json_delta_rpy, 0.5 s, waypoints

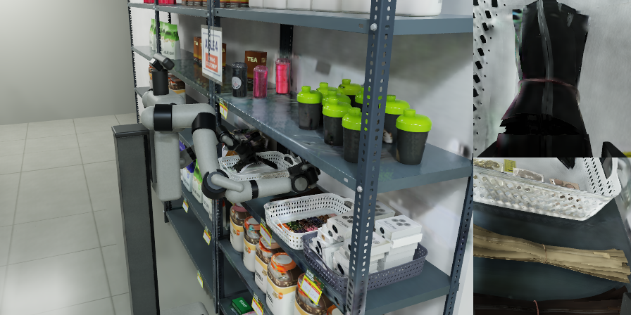R 464 -224 174, 16 94 -30, 95 -6 30, 64. L 459 190 81, 74 18 -65, 1 -97 -26, 43. Camera -354 -1634 815, 35 87 -34, 93 -37 0

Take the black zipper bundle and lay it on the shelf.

{"right": {"position": {"x": -0.1, "y": 0.1, "z": -0.1}, "rotation": {"roll": 0.0, "pitch": 0.0, "yaw": -0.1}}, "left": {"position": {"x": 27.5, "y": -53.2, "z": 78.4}, "rotation": {"roll": 20.2, "pitch": -24.9, "yaw": -18.4}, "grip": 0.00}}
